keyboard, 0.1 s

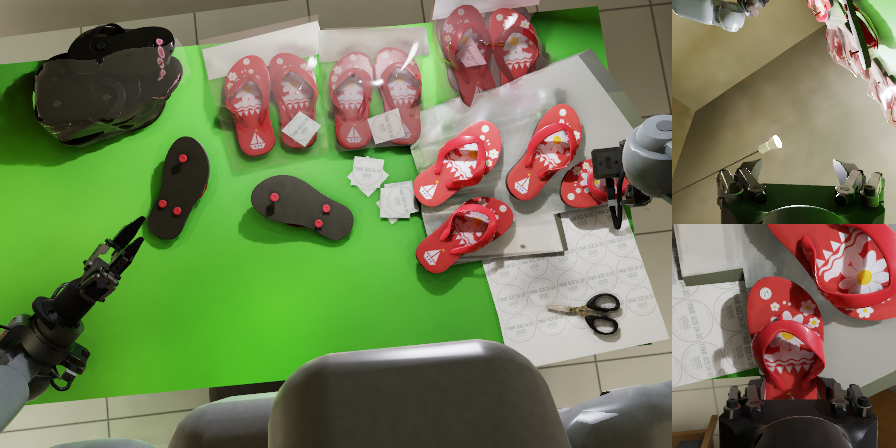R 473 1303 296, 21 97 12, -9 -10 99, 59. L -284 1178 187, 69 -26 68, -19 84 51, 81. Camera 1339, 0 99 16, 100 0 0

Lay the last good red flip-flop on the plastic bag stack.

R> a1 z18
